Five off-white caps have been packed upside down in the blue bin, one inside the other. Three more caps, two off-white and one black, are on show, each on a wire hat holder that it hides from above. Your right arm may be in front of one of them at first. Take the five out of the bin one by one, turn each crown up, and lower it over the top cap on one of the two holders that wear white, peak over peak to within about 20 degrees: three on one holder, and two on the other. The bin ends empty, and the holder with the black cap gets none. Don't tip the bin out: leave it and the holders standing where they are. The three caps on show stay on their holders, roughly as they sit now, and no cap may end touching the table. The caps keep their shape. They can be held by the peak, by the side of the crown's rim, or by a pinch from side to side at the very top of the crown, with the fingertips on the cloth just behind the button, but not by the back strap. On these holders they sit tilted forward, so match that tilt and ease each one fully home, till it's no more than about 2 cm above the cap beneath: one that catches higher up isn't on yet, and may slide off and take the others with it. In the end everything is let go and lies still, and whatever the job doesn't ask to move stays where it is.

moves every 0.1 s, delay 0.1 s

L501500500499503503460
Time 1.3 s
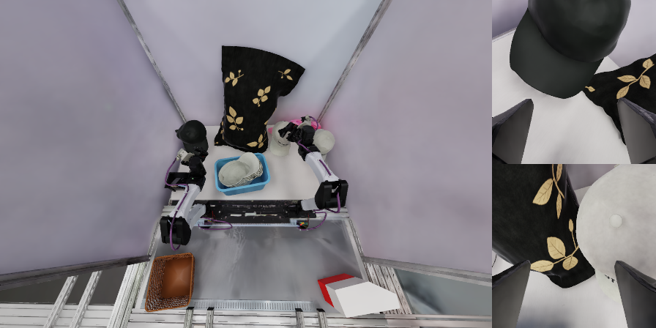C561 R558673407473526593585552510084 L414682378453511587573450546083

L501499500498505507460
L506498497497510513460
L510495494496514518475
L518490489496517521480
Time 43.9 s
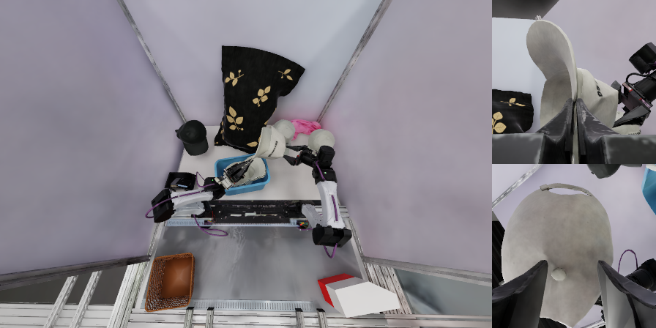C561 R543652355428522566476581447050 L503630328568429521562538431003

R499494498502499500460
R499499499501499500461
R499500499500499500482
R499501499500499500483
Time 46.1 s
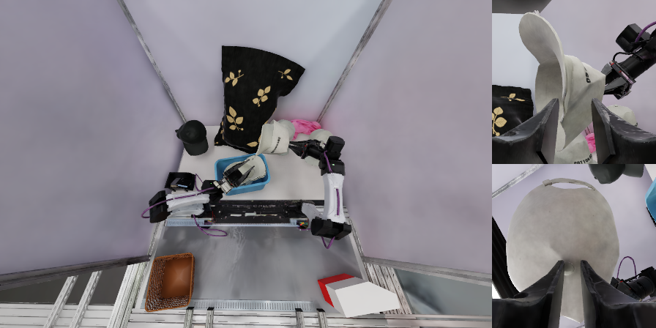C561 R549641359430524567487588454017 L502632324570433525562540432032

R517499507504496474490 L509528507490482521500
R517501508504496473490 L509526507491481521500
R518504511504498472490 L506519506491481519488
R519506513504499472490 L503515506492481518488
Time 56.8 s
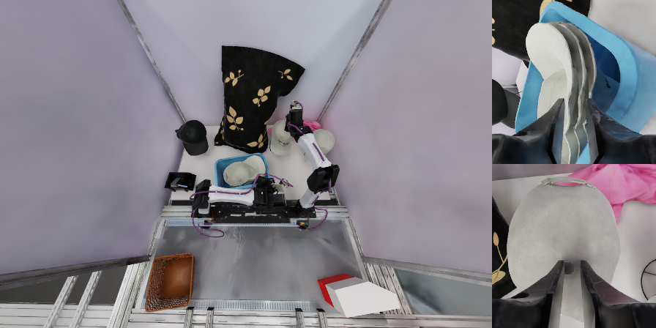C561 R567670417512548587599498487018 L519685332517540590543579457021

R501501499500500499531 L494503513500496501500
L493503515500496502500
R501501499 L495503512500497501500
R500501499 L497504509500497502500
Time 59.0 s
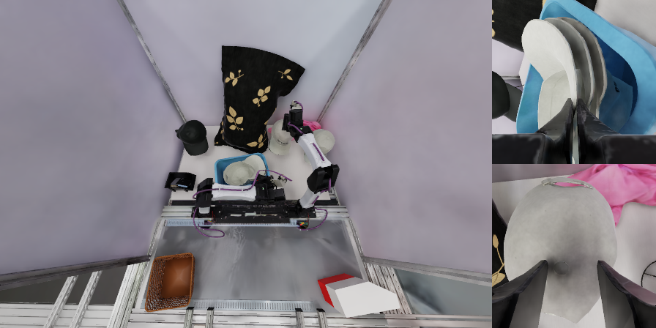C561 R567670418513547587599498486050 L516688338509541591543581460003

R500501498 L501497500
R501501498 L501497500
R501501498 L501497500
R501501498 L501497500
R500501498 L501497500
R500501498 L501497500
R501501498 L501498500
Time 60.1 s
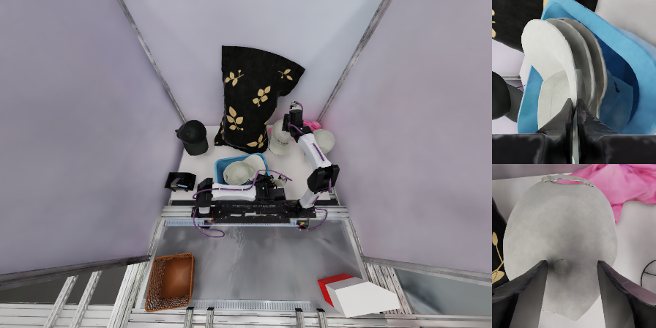C561 R567670417512548587599498487050 L516688338510540591543581460003

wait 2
R500489494 L498489499499500499498
R499479487 L495478499498501499498
R498472481500501504500 L491465497498502498498
R496462479501501509500 L486458495499502498498
R495453482505502512500 L484458495500502498498
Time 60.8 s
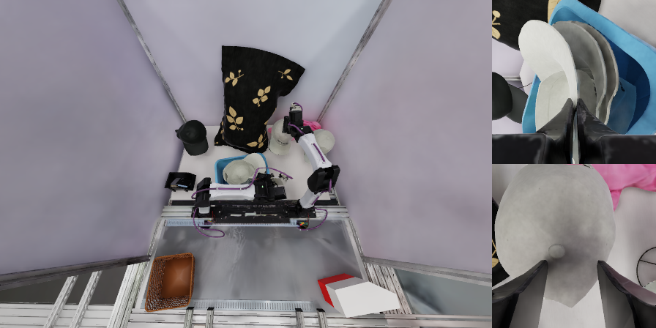C561 R568673412513556582599495487050 L516682338511541591545579459003

R493447483509503518500 L481458491502505496498
R493447483510504523500 L479462489504508495498
R494451486510504522500 L482471488504509497498
R493452485510504525500 L485472487506511494498
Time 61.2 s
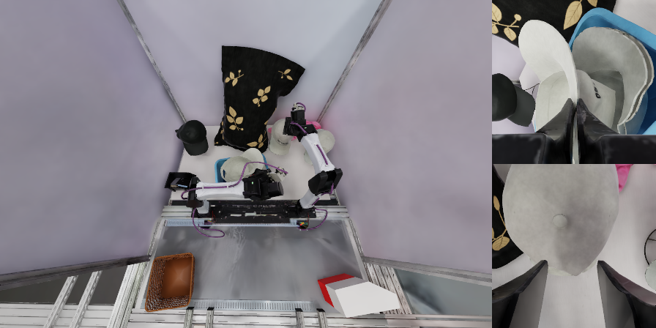C561 R566671405508562578599505486050 L512667337519538591552574458003

R493453484509505528500 L490473488507512492498
R492454479509505531500 L494475488508513491498
R491455476508506532500 L497470488509514488498
R490458474508505533500 L501469490509514486498
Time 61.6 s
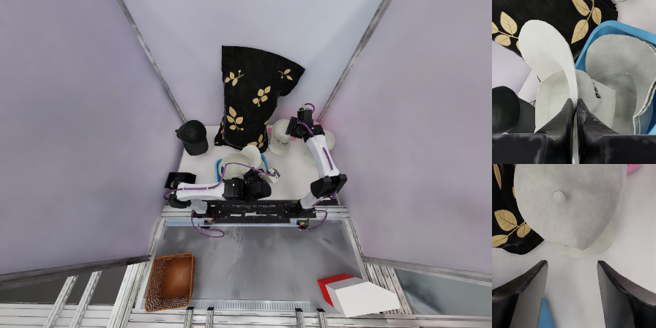C561 R566667398499565576595525480050 L507656333533530589556570456003

R488464473506505533500 L504471491510514485498
R488469473504504533500 L509474492509515485498
R488470474504504532500 L513476492509516485498
R487470474504504532500 L517478492509518485498
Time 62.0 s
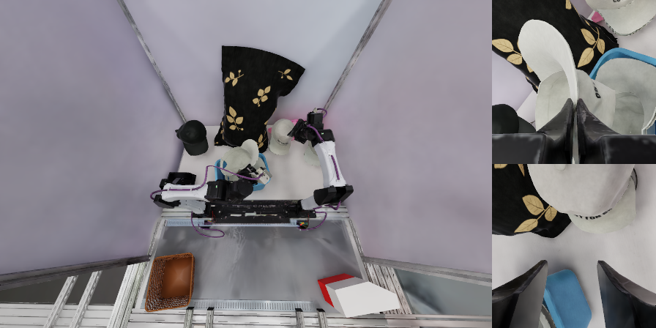C561 R565663387487566574583548472050 L503645332546516588563564456003

R487469473504504532500 L519479492509519484498
R487468473505504532500 L519480493510519483498
R487468473505504532500 L519480494510520482498
R487469473505503531500 L519481496510519482498
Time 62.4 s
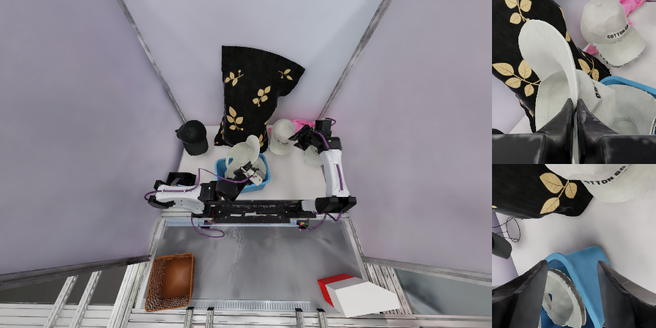C561 R563663376474565572566566464050 L504638331558501582567557452003

R486468474505503531500 L518482496511520482498
R486469476505503531500 L519483495511520481498
R486470476504502531500 L519486495512521481498
R487470478505502531500 L518487494512522480498
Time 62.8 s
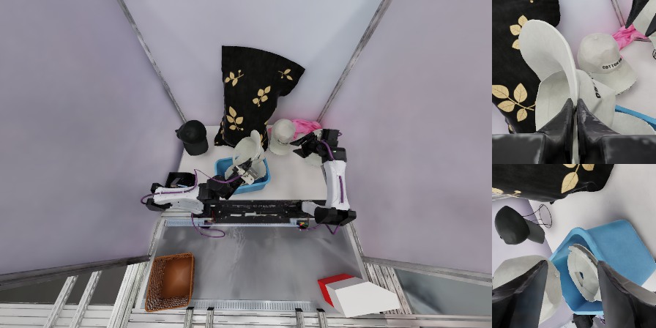C561 R560661365462560570543579456050 L505633333565485574570550449003

R487468479505502530500 L517487494512523480498
R487468480506502530500 L515489492513523479498
R487468481506502529500 L513489491512524478498
R488469483507502529500 L510493489512525478498
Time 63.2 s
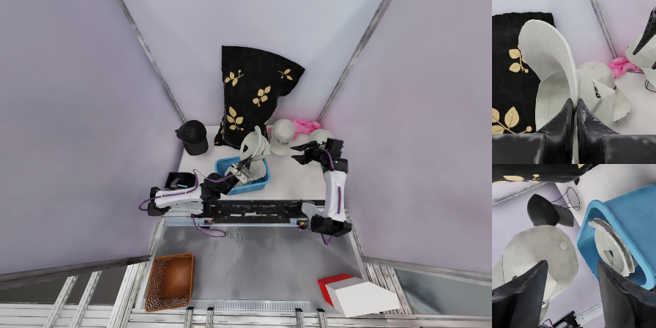C561 R558660357451552570517584449050 L506631336570468564571544445003

R488469485506502529500 L508494489512525477498
R487470488506501529500 L504496488512525477498
R487470491506501528500 L501497486512525477498
R490470496508500521500 L504498485510521482498
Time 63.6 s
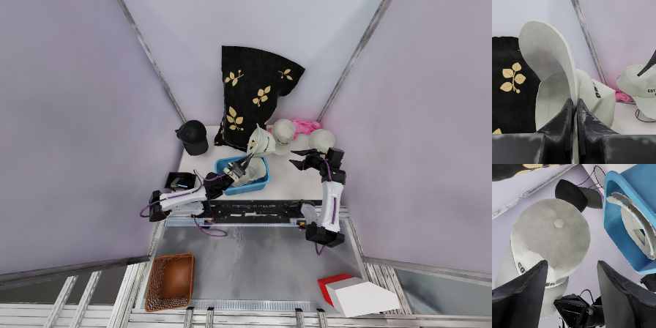C561 R554660350443541571491583445050 L505631338570450551570536439003

R491470502509500514500 L505500483509519487498
R492470507510499509500 L504501483508516490498
R491474509510499507500 L502504486507514491498
R490477509509499505500 L502510490505512493498
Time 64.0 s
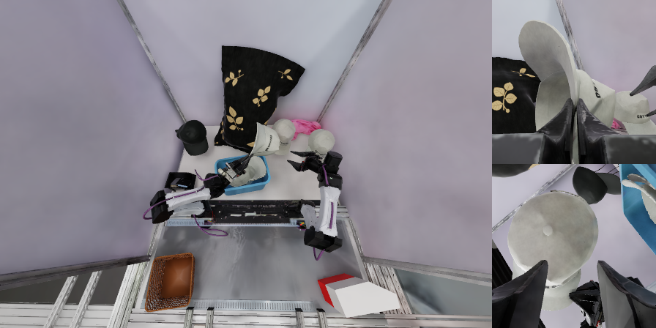C561 R552658350439533572477579444050 L504629337567438540568531433003

R491478509510501505500 L504513490505512495498
R493476509510502503500 L503513491504511496498
R497477508511502502500 L503511491504509497498
R499475507511502501500 L504511491503508499498
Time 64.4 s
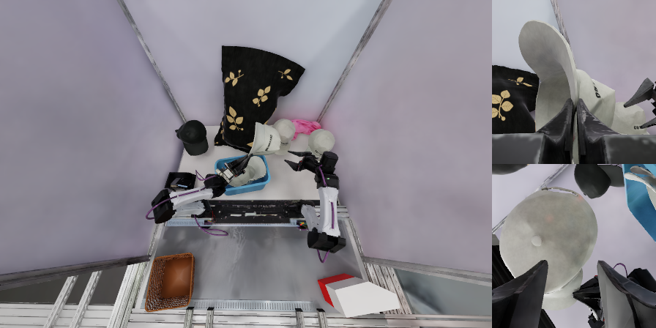C561 R549659350436532570474577442050 L503630337565433535566529431003

R501476506511502501500 L506511491502507500498
R500477505510501500500 L507513492501506502498
R499477504510501500500 L508515494501506503498
R499477503511500499500 L508516494500505503498
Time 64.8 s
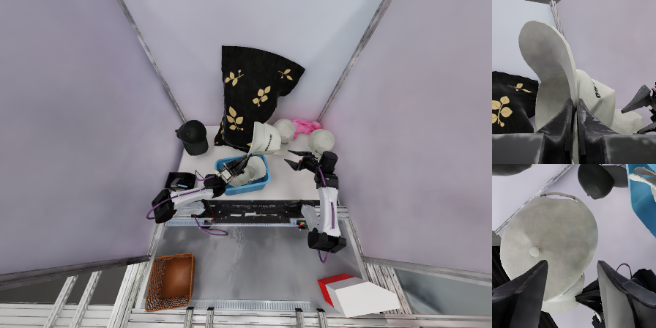C561 R549658351437531572472577443050 L502629336564430532566528430003

R499477503510500499500 L508515495500505503498
R500480502509500499500 L505509497500503502498
R500482501508500499500 L502502497
R500486500506500499500 L499498498
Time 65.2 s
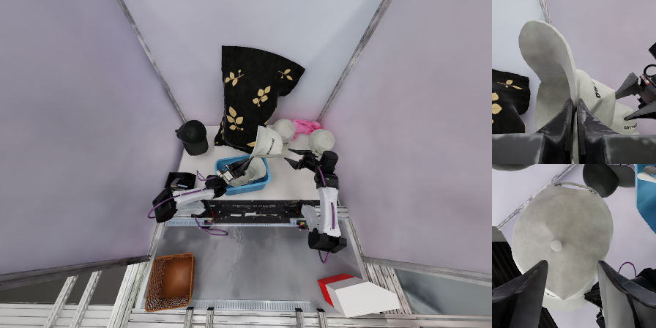C561 R549656352437527573472580447050 L504633335567432530562530427003

R500492500504500500500 L499498500
R500497500 L499500501
hold
R500503500
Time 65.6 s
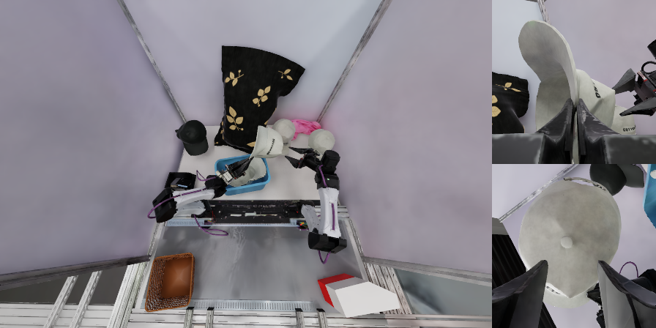C561 R549652352438523575472583451050 L504632334567432529562530427003

R500503500
R500503500
R500503500
R500503500
R500503500
R500503500
R500503500
R500503500
R500503500
R500503500
R500503500
R494502505497497500500
R490501509495494500500
R487499512494493500500
R489497513495494500500
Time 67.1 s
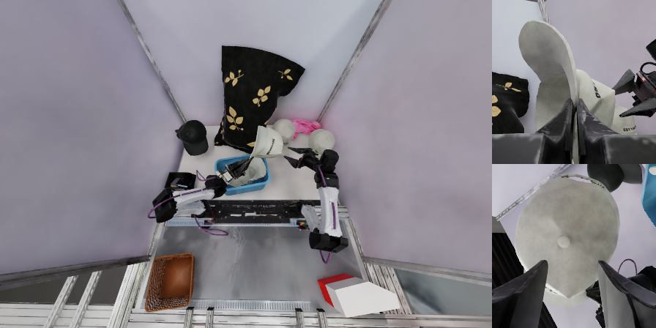C561 R547653353435525572474581448050 L504632335567432529562530427003

R490495509498495500500
R491494504500496500500
R492491502501496500500
R493491505501496500500
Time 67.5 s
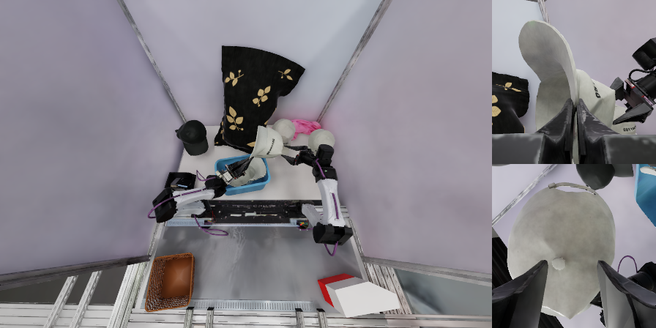C561 R544656357431530566476577440050 L504632335567432529562530427003

R493492506500497500500
R493492504501497500500
R494490502502497499500
R497489501503499499500
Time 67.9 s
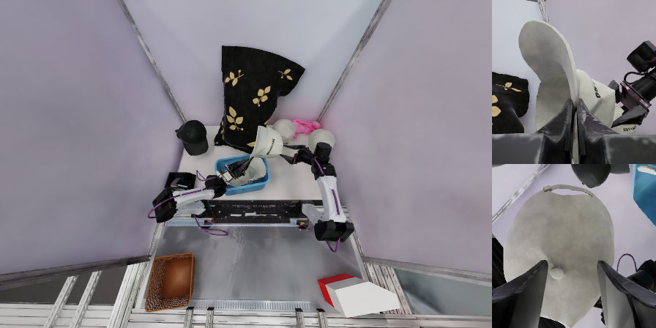C561 R542657358429531563478575437050 L504632335567432529562530427003

R499488501503499499500
R499490500
R499491500
R499491499
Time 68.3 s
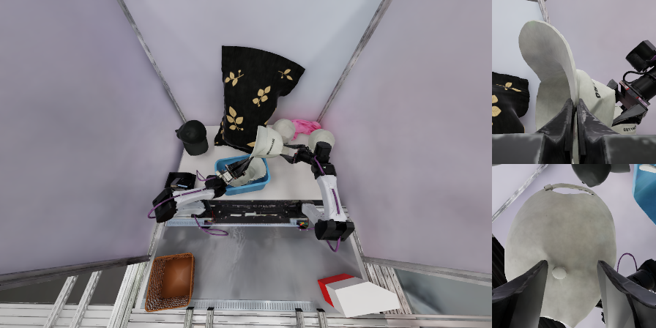C561 R542656358429531563478575438050 L504632335567432529562530427003

R499493499503499499460
R499496499502499500460
R499499499501499500462
R499500499501499500482
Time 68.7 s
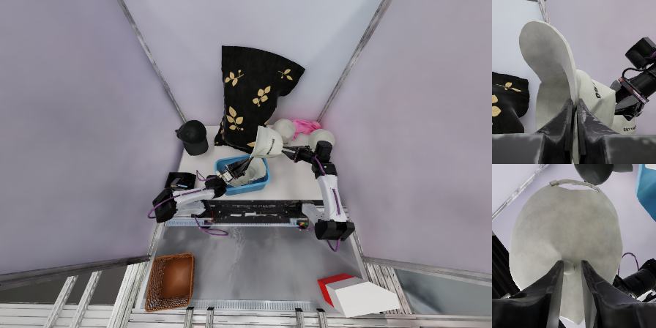C561 R542654359429530563478576439018 L504632335567432529562530427003

R499500499501499500482
R499500499501499500482
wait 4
L500500500500500500530
L500500500500500500530
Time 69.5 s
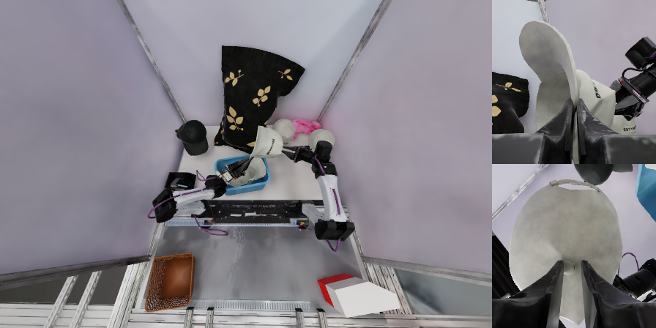C561 R542654359429530563478576439018 L504632335567432529562530427005

R499500500501500500483 L500500500500500500525
R500500501500501500484
R501500502499501501484
R502501502
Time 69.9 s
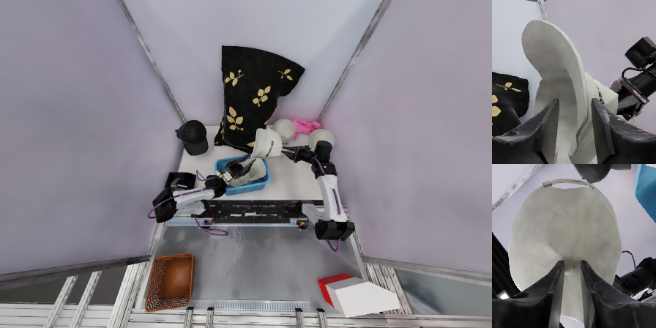C561 R541654358428530562480577440017 L504632335567432529562530427032

R502501502
R508495504500501498490 L497507498498498502500
R514489507501501495490 L493514496496497505500
R519482510504500488490 L493519494494494509500
R522476511507499481490 L493518493492492512500
R520477508508497477490 L498518494491490515500
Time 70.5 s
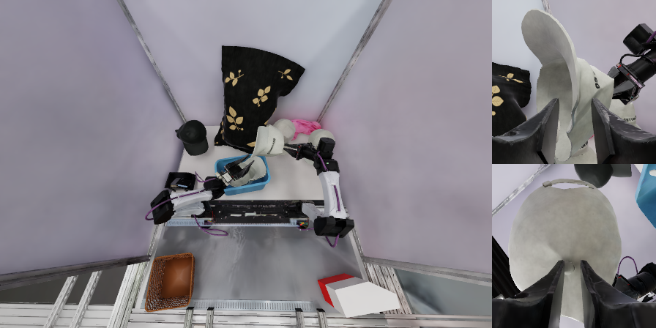C561 R545650362430532564483580442017 L502635334569435533563530428032

R518484505507496474490 L502525499490488519500
R518492505506497473490 L506529502489486521500
R519497506505498472490 L507528503489486522500
R520498508505499472490 L505522501490486520489
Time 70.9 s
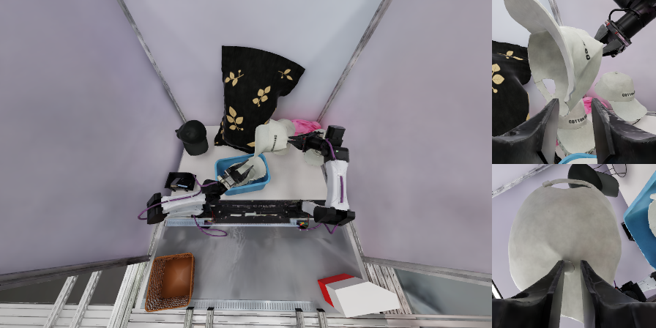C561 R550642366436539566504588452017 L503642331574450544563533430032

R520498509506500472490 L502516501491486518489
R520498509506500472490 L501514500492486517491
R519499509506501471490 L501513500492486517500
R518498510506501471490 L503514499492486517500
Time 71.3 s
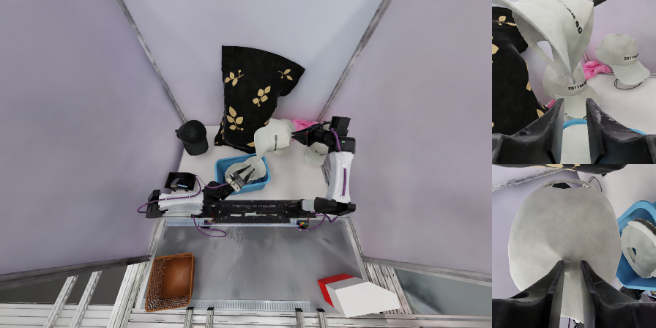C561 R556639370445547569526588461017 L505649330577469556564538433021

R516499510506501471490 L505517499491486518500
R514500510505500471490 L506519498491486519500
R514500510505501471490 L506519498491486518500
R514500511505501470490 L506518497491487517500
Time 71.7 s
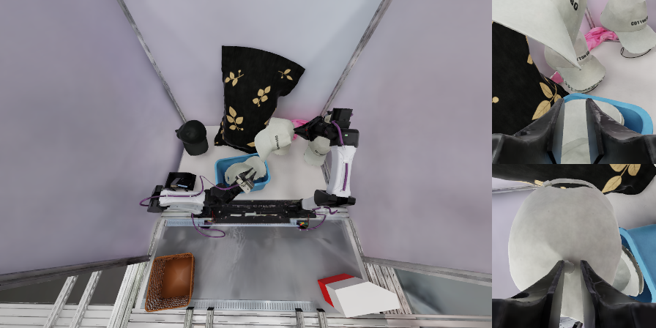C561 R559636375457552574548582470017 L508655329574488567564545438021

R514501511506501470490 L506518497491487516500
R514501511506502470490 L507518496490488515500
R514502512506502470490 L507518496490488515500
R514502513506502470490 L508519495490488514500
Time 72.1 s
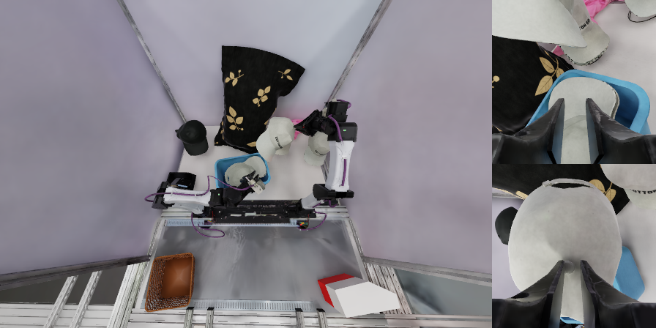C561 R561635380469556577568570477017 L512662328566506575562552441021

R514501514507502469490 L507520495490488515500
R514502514507503469490 L507521495490488515500
R513502514507503469490 L506521495491487515500
R512500515508503469490 L505520496491487515500
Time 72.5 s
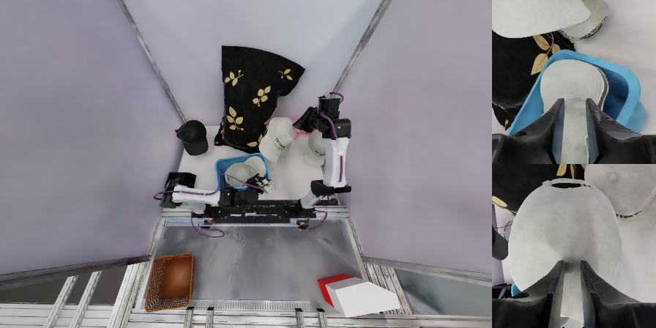C561 R561636384481557580584551484017 L516669327556523580559557443021

R512498518509503469490 L504521497491487515500
R511497520511503469490 L502520499492487515500
R511498522511503469490 L499520500492487515500
R510503524511502469490 L497519504493487516500
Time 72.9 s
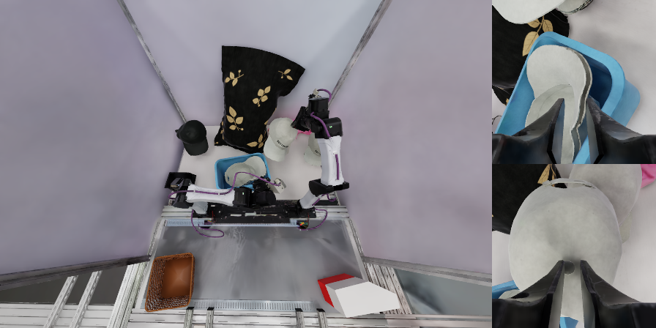C561 R560638388492556583595529489017 L521676326543538582554562443021

R509502522512502470490 L495519507493487516500
R512500521511503477490 L492515511495489512500
R514492516511504485490 L490512511496492508500
R517485512511505491490 L490507508498496503500
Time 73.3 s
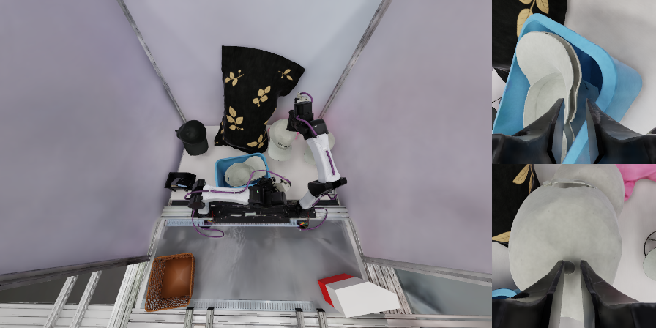C561 R559646395502554584600505494017 L522683328527548583550567445021

R516485509510505494490 L495502506
R515487506508504496490 L498502505499498499500
R514488504506504496490 L498503505
R514489504506504497490 L498504506
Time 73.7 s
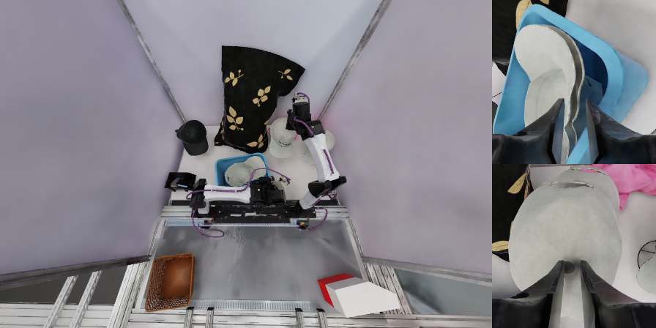C561 R559647398504551586600501495017 L521685330524550583550567445021

R514491504505504497490 L499505506
R514493503505504497490 L499504505
R513491501504504497490 L499501503
R511489500505504498490
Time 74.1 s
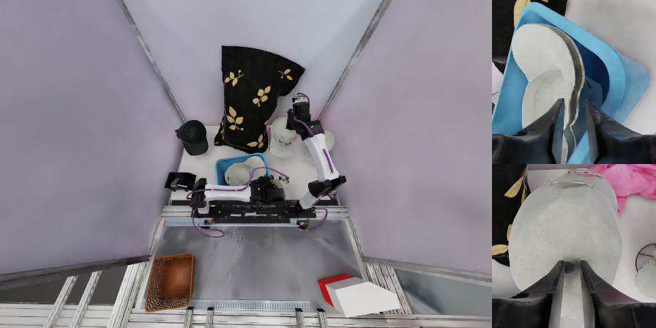C561 R560648400504550586600500495017 L521687332523550583551566445021

R511486498505504498490
R511486498505504498490 L498499501
R511487497504504498490 L498499501
R511488497504504498490 L498498501
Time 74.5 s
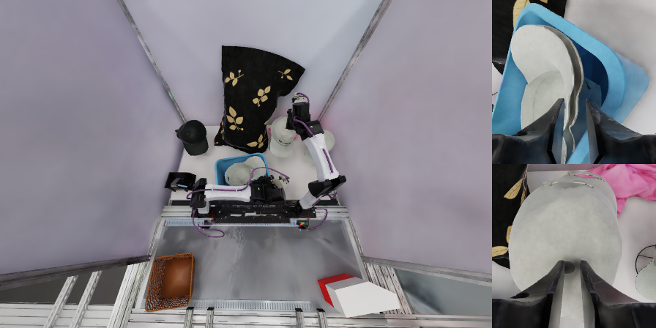C561 R561648401505549587600499495017 L521687332523550583551566445021

R509489497503503499490 L498497501
R506492498502502499490 L499497501
R503496499 L499497500
L499497500
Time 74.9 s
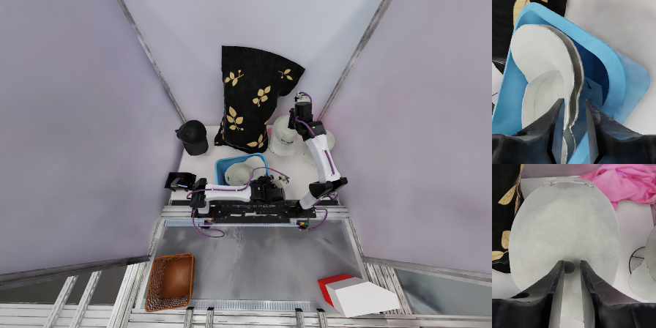C561 R563645400508547588600498492017 L521687332523551583551567445021

L499497500
L499497500
L499497500
L499497500
R499502501 L499498500
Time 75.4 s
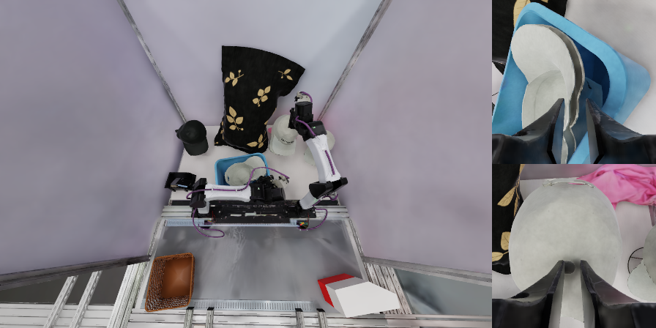C561 R563644400508546589600498492017 L521687332523550583551567445021

R499503501
R499504501
R499504501
R499505501
R499505501
R499505501
R499505501
R499504501
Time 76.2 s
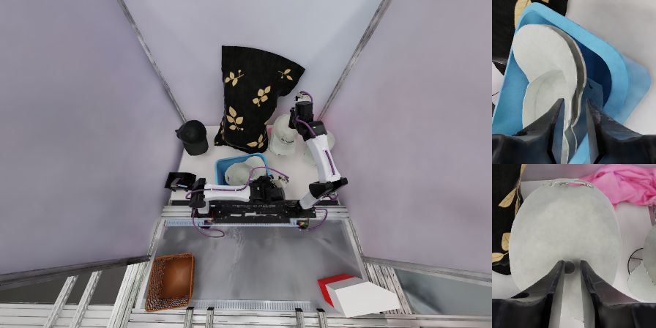C561 R563644400508546589600498492017 L520686332524550583551566445021

R499503501
R499502500
hold
hold
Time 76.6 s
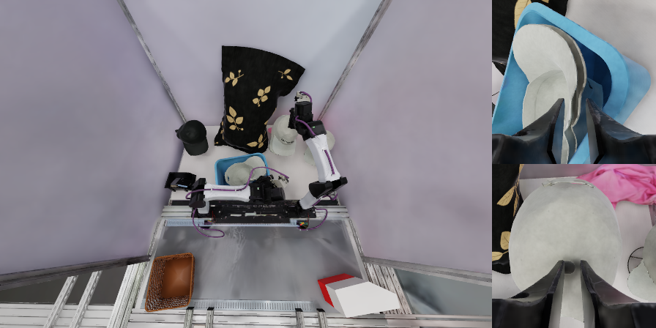C561 R563645400508547588600498492017 L520686332524550583551566445021

hold
R500505504501503502490 L500501500500500502500
R502510507500506503490 L500502501500500503500
R503515511500509504490 L499502502500499504500
R504518514500511505490 L499503502500499505500
R505528521501510504490 L499504503500499506500
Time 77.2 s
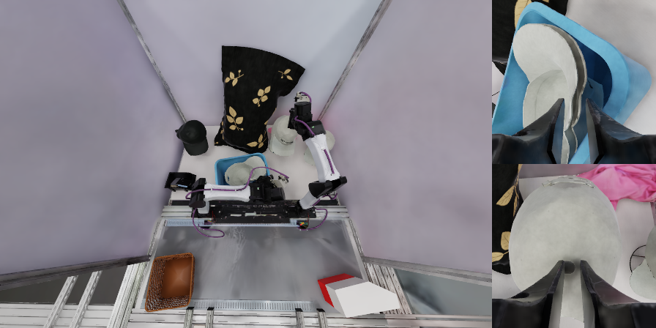C561 R563647401510548587599499489017 L520687332523550583551567445021

R505534526502508503490 L501504503501499506500
R505527522502506502490 L503503503501499505500
R505521523504505502490 L504503502501499505500
R503514522506504502490 L504503503501499505500
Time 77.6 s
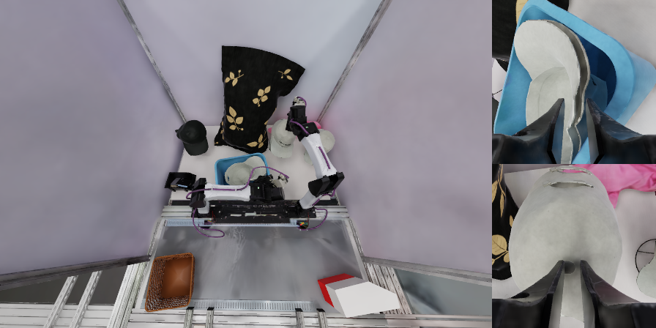C561 R564657406513551585599500485017 L519687333521551583549568446021

R503517520505503502490 L503503503501499505500
R502514516504503501490 L503503503501499505500
R501510515504502501490 L502502502501500504500
R501509513503502501490 L501501501
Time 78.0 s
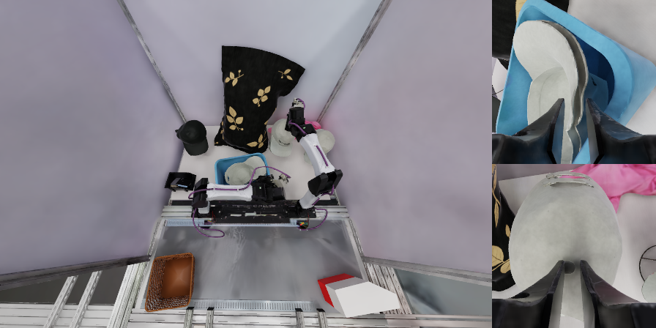C561 R565662410514549586599501483017 L519688333519552583547570446021

R501510512503502501490 L502500501
R502512511 L502500501
R501513510 L502500501
R501512510
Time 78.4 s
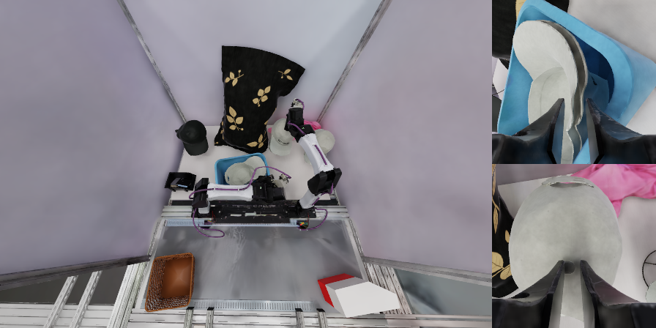C561 R565664412515548587598502482017 L519688333519552583546570446021

R500510508
R500509506
R500509505
R501508504
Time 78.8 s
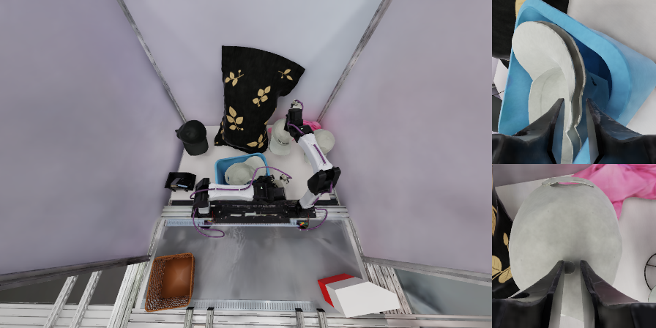C561 R565666414515547587598502482017 L520688333518552583545571446021

R500507503
R500506502
R500505502
R500505502
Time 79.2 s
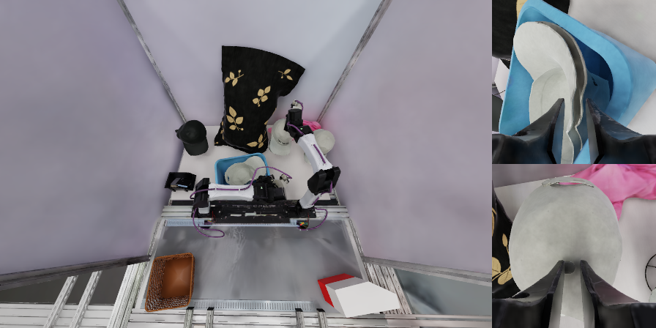C561 R565666414515547587598502482017 L520688333518552584545571446021

R500505502
R499504501
R499502500
hold
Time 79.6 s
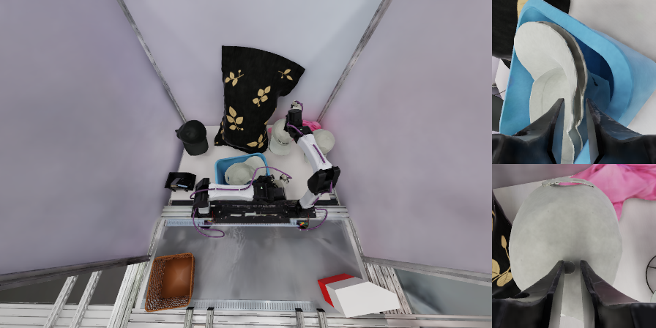C561 R566667415516546587598502481017 L520688333518552584545571446021

hold
R500500499499500500514 L499501503500498500500
R500500499499500500514 L498502507
R501497499499500500514 L497503510500497501500
R501495498 L496505511500496501500
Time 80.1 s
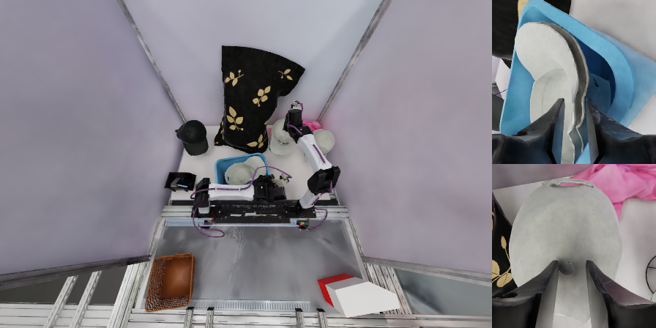C561 R566667415516546587598502481028 L519688334517552584546571447021

R501495498 L497504507
R501493496 L499505505
R501490495 L499504504500498501500
R501489495 L499504505
